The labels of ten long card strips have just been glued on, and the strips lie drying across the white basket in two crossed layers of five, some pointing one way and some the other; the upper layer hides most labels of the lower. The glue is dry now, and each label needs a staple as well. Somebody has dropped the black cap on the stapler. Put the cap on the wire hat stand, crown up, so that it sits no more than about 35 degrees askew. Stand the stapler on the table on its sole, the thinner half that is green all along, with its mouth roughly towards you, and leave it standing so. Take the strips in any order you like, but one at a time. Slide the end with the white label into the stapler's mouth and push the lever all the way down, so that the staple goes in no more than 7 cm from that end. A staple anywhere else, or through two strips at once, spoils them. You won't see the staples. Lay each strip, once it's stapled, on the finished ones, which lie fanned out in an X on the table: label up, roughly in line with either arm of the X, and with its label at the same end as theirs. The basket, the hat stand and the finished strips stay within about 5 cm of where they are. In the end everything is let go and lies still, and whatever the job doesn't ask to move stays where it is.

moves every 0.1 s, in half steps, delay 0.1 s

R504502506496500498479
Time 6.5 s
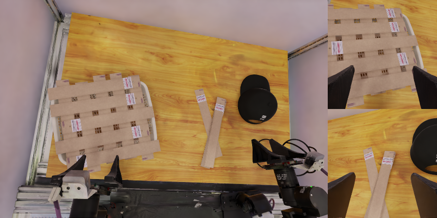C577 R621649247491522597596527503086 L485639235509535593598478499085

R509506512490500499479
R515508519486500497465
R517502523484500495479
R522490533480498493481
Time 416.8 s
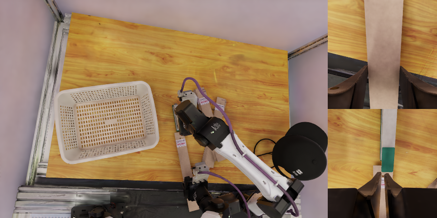C577 R557690261493596527598502521004 L567702201488589545598504517043

R507500512494494498500 L509500512504502494490
R509502512494496498500 L509500512504500494490
R509500512494496498500 L509500514504500492490
R507500510494496498500 L509498514504500492490
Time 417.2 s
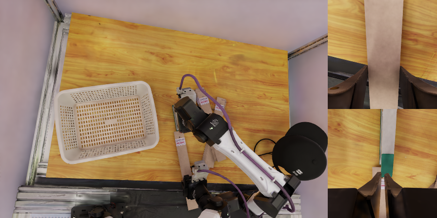C577 R556690263493596527598501521004 L567703202488589545599505516043

R508500504494496498500 L509498512504500494490
R510500497494496498500 L510494507504500494490
R512500493492496498500 L512492505504500494490
R510498493494496498500 L512492505504500494490
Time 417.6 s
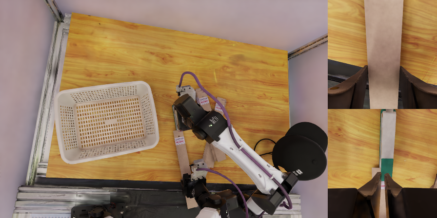C577 R556690265493596527598501522004 L566704203488589545598505517043

R510498493494496498500 L512492505504500492490
R508500494494496498500 L512492505504500494490
R508500494494496500500 L508492504502500494490
R506500496 L504492504
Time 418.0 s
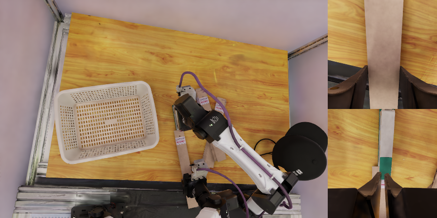C577 R557690265493596526597501522004 L567704203489589545599504517043

R502500496 L502492502
L500492502
L500492502
L500492502
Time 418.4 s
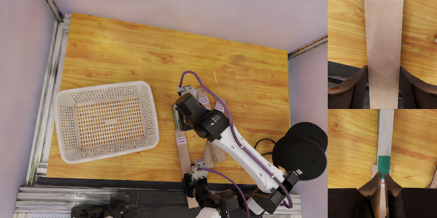C577 R557690264493597524597501523004 L568704203490589545599503517043

L498492502
L498494502
L498494502
hold
hold
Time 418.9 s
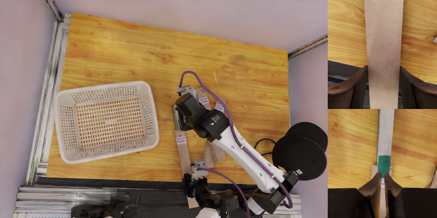C577 R557690264493597524597502523004 L568703203491589545599502517043

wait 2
R502504502 L498500508
R502508502 L497500518
R502512500 L496500528
R502516500 L496500534
R502520500 L496502536
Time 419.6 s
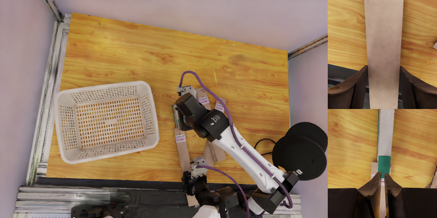C577 R557690264493597524597502523004 L567703206490589545598502517043

R504522498 L498502534
R502518500 L500502526
R502516500 L501502520502504500490
R502510500 L503506516
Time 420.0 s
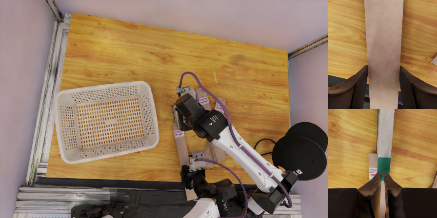C577 R557692264493597524597501523004 L566703212489589545598503518043

R502510500 L503508516504504500490
R502508500 L503508514
R502508500 L503512512506500500490
R502506500 L502516508506500500490
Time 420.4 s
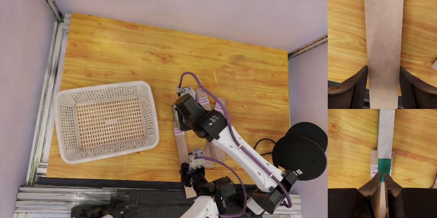C577 R557693264493597524597502523004 L565704213490588546599503516043

R502504500 L502518506508500500490
L502518504
L506512502
L508508502
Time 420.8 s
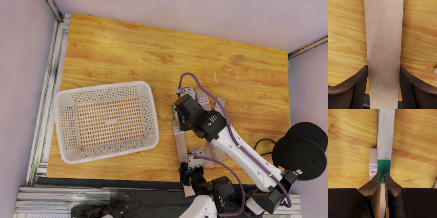C577 R558694264493597524597502523004 L565705214490587548599502517043

L508508500
L506508500
L506508498
L506508498
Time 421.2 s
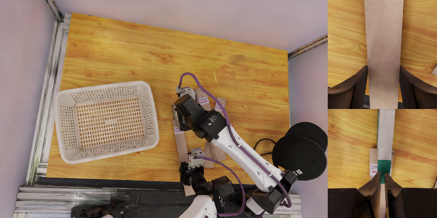C577 R557694264493597524597502523004 L565705215490587549599502517043

L504510498
L502508500
L500508498
L500508498
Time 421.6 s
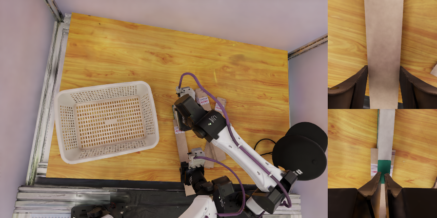C577 R557694264493597524597502523004 L566705215491586549599501517043

L500508498
L500506498
hold
hold
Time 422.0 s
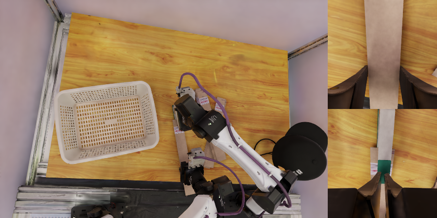C577 R558694264493597524597502523004 L565706215490586549599502517043

R502508498
R502520498
R504534496
R502542498
R504554498
R504562498
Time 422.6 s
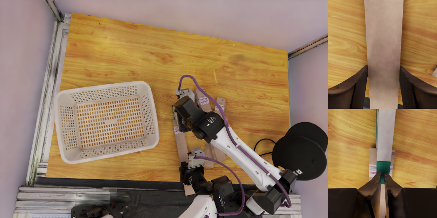C577 R558698263492597523597503524004 L565706215490586549599502517043

R508566498
R508570500500502494500
R510582497498502492500
R510592497495502490500
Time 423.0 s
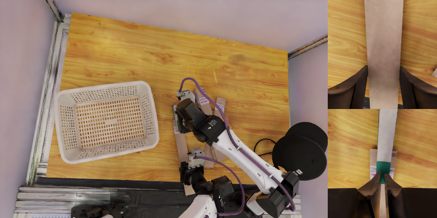C577 R558699262488596526597505524004 L565706215490586549599502517043

R512604497495502490500
R512614497495502488500
R512622495493502488500
R514630495493502488500
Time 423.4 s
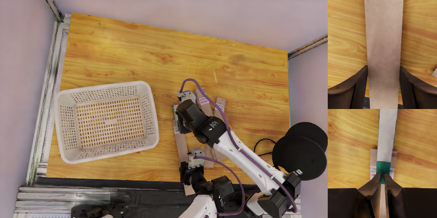C577 R558699262487595528597506524004 L565706215490586549599502517043

R514632495491502486500
R512634497491502486500
R512636497491502485500
R512634497491502485500
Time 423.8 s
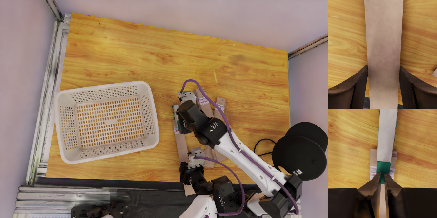C577 R558699262486595529597507524004 L565706215490586549599502517043

R512634499491502486500
R512634499491502486500
R510634499491502486500
R510634501491502486500
R510634501491502486500
R510636501491502486500
R510636501491502486500
R510638501491502486500
R510638501491502486500
R510640503491502486500
R500500500500500500500
hold
R502512498
R502516498
R502518498
R502518498
R502518498
R502518498
R502518498
R502518498
R502518498
R502518498
R504496498493502490500
R506474498489504485500
R534466500487506483500
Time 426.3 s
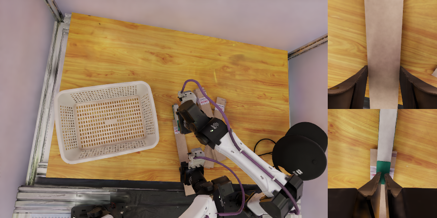C577 R558697263486595529597506524004 L565706215490586550599502517043

R562474498487510483500
R578498489485510483500
R592494495489512487500
R592486497494510492500
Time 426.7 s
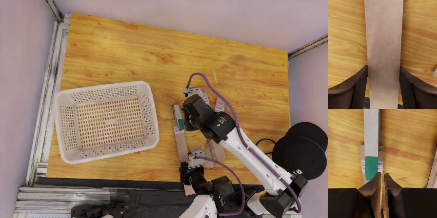C577 R564693264492597525598503519004 L565706215490586550599502517043

R584478495498508494500
R582468501500508498500 L503498486
R582470503500508498500 L506494472496500500490
R572480498 L506492466
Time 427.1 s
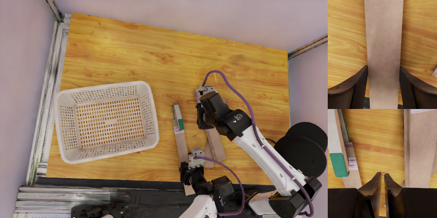C577 R578690265496597524599501513004 L566706215490586550598502517043

R578482495498506498540 L511488449494500498490
R578484495498506498540 L512486437492500498490
R564484494498504500540 L511484445492498500490
R568480500498504502540 L519478441494498500490
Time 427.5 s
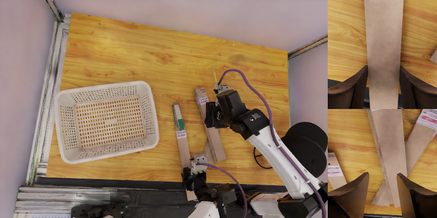C577 R591688266499597524600499508045 L568706208491587549599501516043

R572482498496504502538 L522474437494496500490
R558486493496502500523 L515472449496496500490
R562486492496504500500 L528456464
R562484492496504500500 L537444484
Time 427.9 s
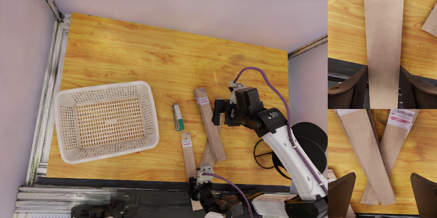C577 R604685268500597525600499502084 L574704198493588547599501514043

R550488491 L534444496
R554488493496504502500 L525448525500494500490
R552488493496502502500 L511452545502494500490
R542490492 L509458552
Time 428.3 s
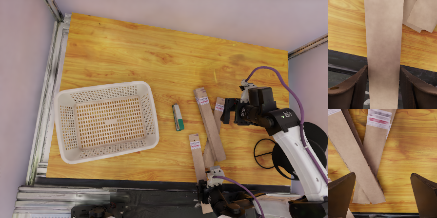C577 R612684269501597525600500499084 L583699198494588547599498516043

R538490492496502502500 L510460572504496494490
R532490492 L503464586506496494490
R530490492496502502500 L506466598508496492490
R520490493 L508466576508498492490
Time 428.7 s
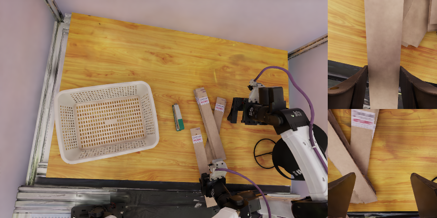C577 R619683269502597524600499496084 L584696208494588547598496521043

R516490495 L519464579509500485490
R512488497 L521466581509502485490
R512486499 L526464597511500483490
R510486499 L523466581511500485490
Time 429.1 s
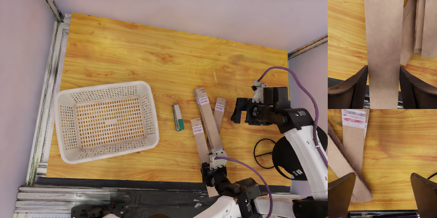C577 R623683268502597522600499495084 L587695218498587549597490522043

R506486500500500502500 L523466587511498485490
R502484500 L523468585511500485490
R502484502 L530464598513500483490
R502484502 L525466577511500485490
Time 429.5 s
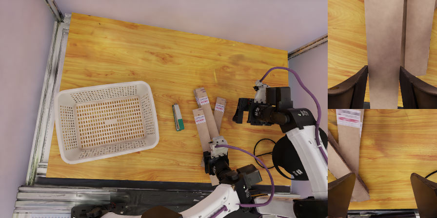C577 R624683268502598522600499495084 L590694228501586551596485524043

R500484504 L523466585511498483490
R496484504 L523464585511500483490
R494484504 L529462590511500481490
R494484504 L525464577509500483490
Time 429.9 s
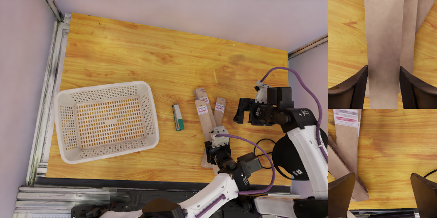C577 R625683268503598521600498495084 L593693240506584554594478525043

R494484504 L520468571509500485490
R494484504 L517472557507502488490
R496486506 L519472553507502488490
R498492502 L517472549507502488490
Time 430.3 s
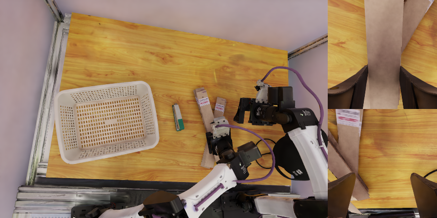C577 R625682268502598522600499495084 L595693247508583556593474526043

L513468543507500490490
L508472534505500490490
L508476528505502490490
L505484522506502492490
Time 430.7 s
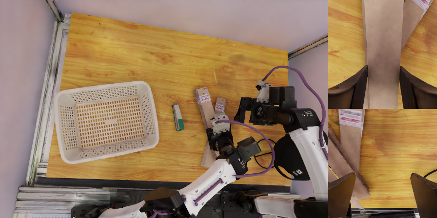C577 R624681268501597523600500495084 L597694251510582556592472526043

L503490522506502494490
L499498520504500496490
L495500518
L493498518
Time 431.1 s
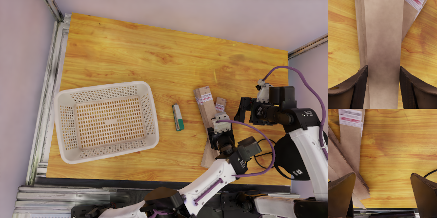C577 R624681268501597523600500495084 L599694251512581557592469525043

L491496517
L491492517502500498515
L491490517504500498515
L491490515502502498514
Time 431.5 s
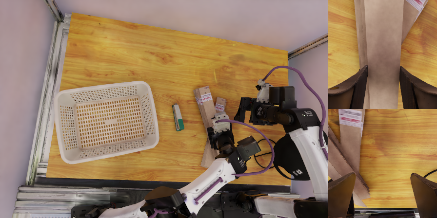C577 R624681268501597523600500495084 L599695252512581557592469525049

L491486513
L497478510
L502474506504500496500
L504474500
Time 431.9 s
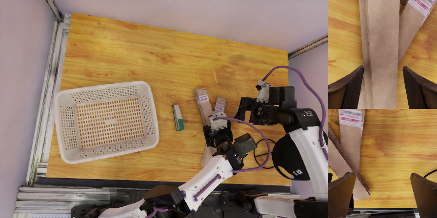C577 R624681268501597523600500495084 L597697254511582557592470525056

L504474498
L504474498
L504476498
L502482500
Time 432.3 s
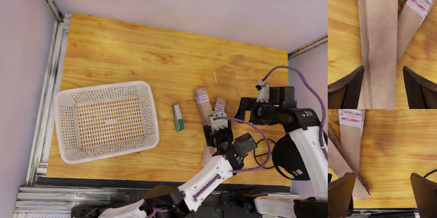C577 R624681268501597523600500495084 L597695254512581557592469525056

L500490500
hold
hold
hold
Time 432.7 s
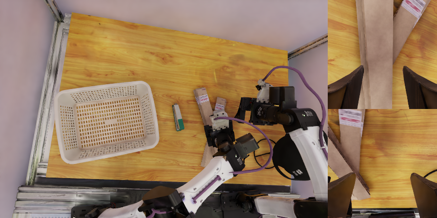C577 R624681268501597523600500495084 L597694254512581558591468525056

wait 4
L500482500
L500462502
L494454502502500500517
L486460503502498500517
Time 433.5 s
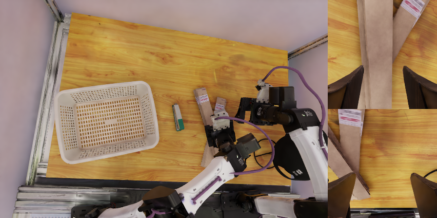C577 R624681268501597522600500495084 L597691254513581558591468525059

L466474500498496502524
L454474501498494502513
L434466500498492502508
L418460507500488502500
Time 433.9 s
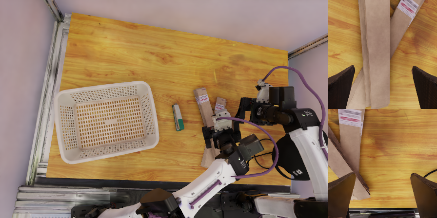C577 R624681268501597522600500495084 L595686253512580558591468525084

L426466510500488500500
L427464512500486500500
L424468510500486500500
L420476507498486502500
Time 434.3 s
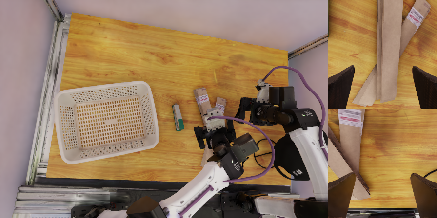C577 R624681268501597522600500495084 L584678254510580559590467529084

L418478505498486502500
L428478508500486502500
L440484506500488502500
L450492503498490502500
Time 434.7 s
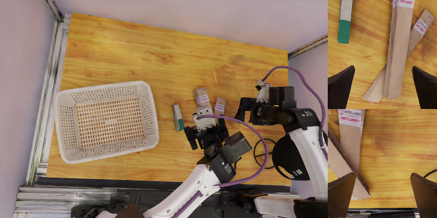C577 R624681268501597523600500495084 L573671255507580560588466534084

L458502500496492504500
L462508500496494504500
L466508502496494504500
L468510500496494504500
